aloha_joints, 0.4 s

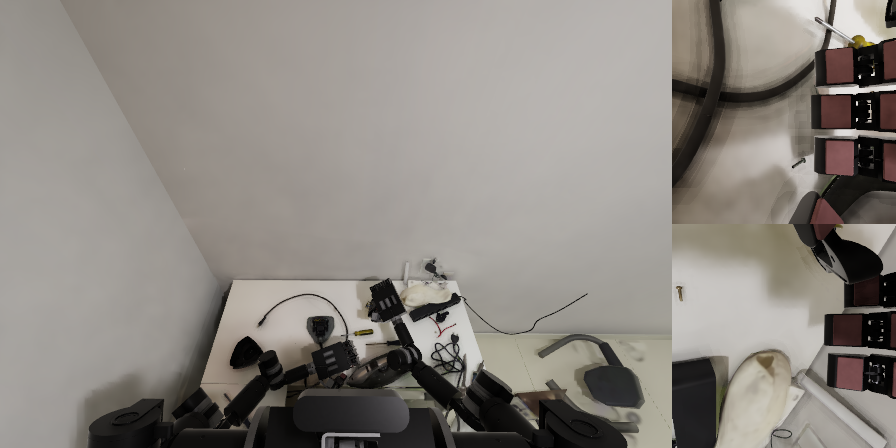R joints 135 -94 -150 -37 -106 31 121, 663 -169 100, 41 71 -57, 89 -45 7, 39, tips -27 90 162, -25 143 170, -39 151 134, -36 169 108. L joints 54 90 137 35 31 51 142, 383 -9 26, -46 -75 -49, -88 46 11, 25, tips -20 -99 157, -34 -121 140, -41 -143 118, -40 -161 92. Camera -51 12 1410, 68 2 -73, 1 -100 -2
[0.951, 1.573, 2.386, 0.605, 0.548, 0.899, 2.474, 0.20, -0.020, -0.099, 0.157, -0.034, -0.121, 0.140, -0.041, -0.143, 0.118, -0.040, -0.161, 0.092, 2.354, -1.642, -2.614, -0.651, -1.855, 0.540, 2.114, 0.34, -0.027, 0.090, 0.162, -0.025, 0.143, 0.170, -0.039, 0.151, 0.134, -0.036, 0.169, 0.108]

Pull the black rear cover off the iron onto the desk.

[0.935, 1.595, 2.381, 0.531, 0.535, 0.941, 2.504, 0.20, -0.020, -0.099, 0.157, -0.034, -0.121, 0.140, -0.041, -0.143, 0.118, -0.040, -0.161, 0.093, 2.349, -1.621, -2.653, -0.645, -1.856, 0.566, 2.155, 0.33, -0.028, 0.091, 0.162, -0.026, 0.144, 0.171, -0.038, 0.151, 0.134, -0.036, 0.169, 0.108]
